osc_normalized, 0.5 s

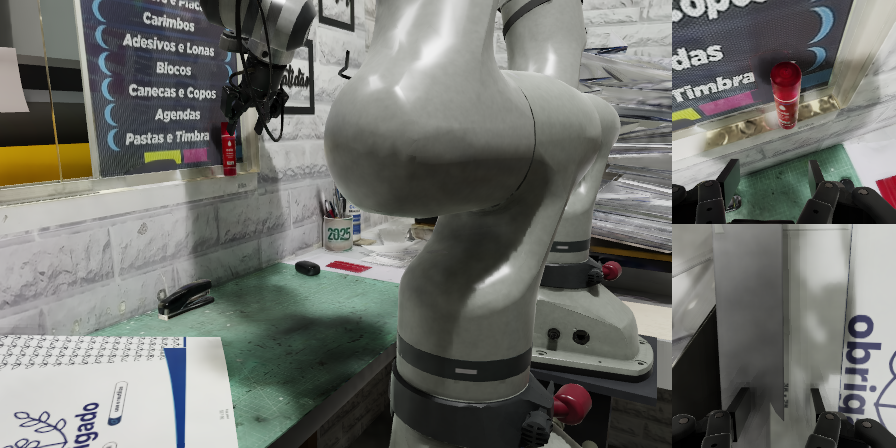R 300 -706 190, -25 -16 -96, -79 -54 29, 52. L 613 -222 347, 55 -19 -81, -34 -94 -1, 61. Camera -121 631 372, 50 -84 -20, -86 -51 0

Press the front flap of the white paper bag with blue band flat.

[0.000, -0.003, 0.000, 0.000, 0.000, 0.000, -0.18, 0.006, -0.032, 0.023, -0.017, -0.012, 0.035, -0.40]
